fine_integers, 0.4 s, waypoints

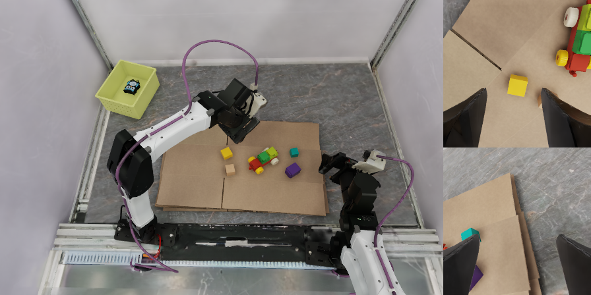R 275 -288 117, 97 -1 -24, -10 -92 -38, 85. L 329 44 151, 38 -31 -87, -71 -70 -6, 59. Camera -166 -6 977, 46 10 -88, 13 -99 -4
27519,-28779,11688,-22548,4634,-17644,8540,32910,4429,15064,26809,-11414,7240,5911

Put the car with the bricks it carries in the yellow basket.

27528,-28776,11716,-22539,4632,-17652,8540,29063,-4769,11714,26244,-12240,6022,5832
